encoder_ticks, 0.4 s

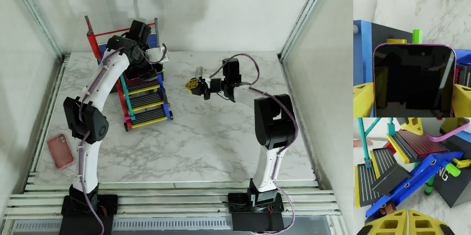R joints 13 113 72 6 -66 -41, 426 -64 165, 16 96 -24, 98 -12 14, 0. L joints -23 125 132 -65 0 52, 488 90 221, 47 -22 -85, -87 -29 -41, 71. Camera -170 -5 946, 50 -1 -87, -1 -100 1
2191,3332,2864,2117,1302,1585,0,1788,3466,3548,1305,2050,2643,71

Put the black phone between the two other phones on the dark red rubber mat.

2191,3332,2864,2117,1302,1585,0,1793,3490,3573,1276,2087,2649,31
